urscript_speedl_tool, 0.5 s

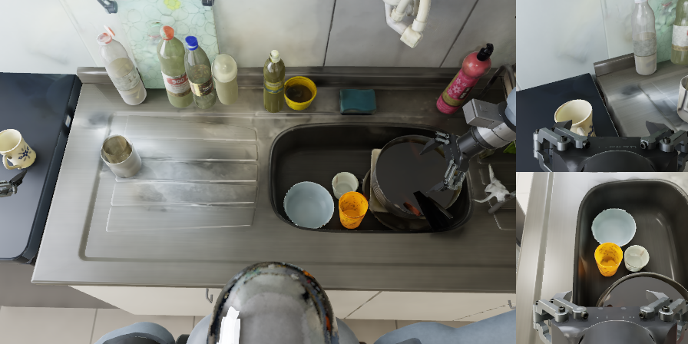R 374 893 430, -40 92 -4, 4 6 100, 102. L -651 897 473, 18 51 84, 94 16 -30, 103. Camera 1209, -2 90 44, 100 3 0

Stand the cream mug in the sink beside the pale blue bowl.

speedl(in_tool([0.000, 0.000, 0.000, 0.00, 0.00, 0.00]), a=5) # right
rq_move(0) # right
speedl(in_tool([0.006, -0.079, 0.026, -0.09, -0.20, -0.17]), a=5) # left
rq_move(0) # left
